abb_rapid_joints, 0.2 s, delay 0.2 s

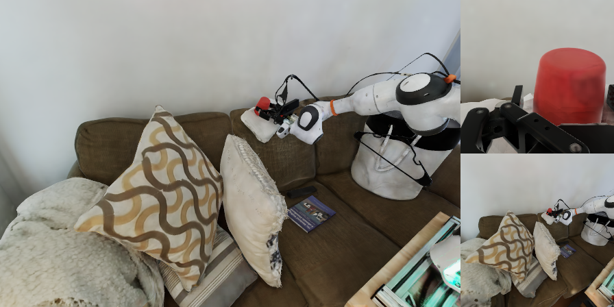R joints -32 80 45 -63 128 138 -8, 927 -21 436, 96 23 16, 22 -97 7, 88. Camera 63 743 873, 69 -47 -55, -52 -85 7
MoveAbsJ [-32.5,80.1,45.5,-63.1,127.6,138.5,-8.2], vmax, fine, tool0;
g_MoveTo 88.0;

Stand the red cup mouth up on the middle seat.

MoveAbsJ [-32.4,80.1,45.5,-63.0,127.6,138.5,-8.1], vmax, fine, tool0;
g_MoveTo 48.1;
